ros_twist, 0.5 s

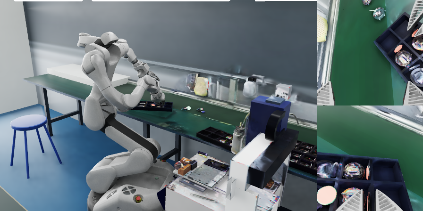R 226 379 51, -4 74 -67, 97 20 16, 18. L 115 504 163, 54 28 -79, -31 -81 -50, 119. Camera 921 -1608 806, -32 88 -34, 94 34 0

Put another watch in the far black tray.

right_twist: {linear: {x: 0.022, y: -0.022, z: 0.083}, angular: {x: 0.01, y: 0.00, z: -0.03}}
right_gripper: {position: 0.018}
left_twist: {linear: {x: 0.000, y: 0.000, z: 0.000}, angular: {x: 0.00, y: 0.00, z: 0.00}}
left_gripper: {position: 0.119}
